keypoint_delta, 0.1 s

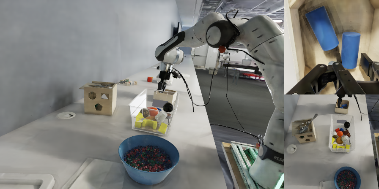R 154 327 1103, -13 98 -16, -39 -20 -90, 38. Camera 359, 2 29 96, 100 -8 0

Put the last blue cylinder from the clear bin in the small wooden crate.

R507450507500498496503500504
